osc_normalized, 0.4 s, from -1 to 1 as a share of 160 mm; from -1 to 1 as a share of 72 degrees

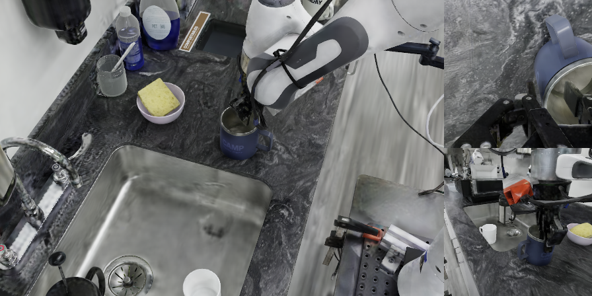R 461 -233 81, 9 -5 -99, 50 87 0, 38. Camera 287 509 942, 19 -58 -79, -95 -31 0

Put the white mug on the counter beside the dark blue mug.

[0.000, 0.000, 0.001, 0.000, 0.000, 0.000, 0.13]
